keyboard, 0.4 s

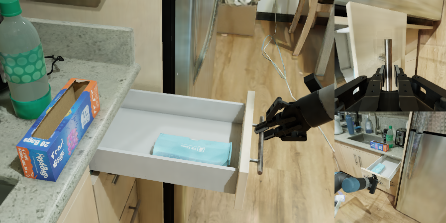R 239 596 714, -76 63 16, 62 77 -14, 17. Camera 511, 0 60 80, 100 0 0

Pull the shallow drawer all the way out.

> d1 r3 s1
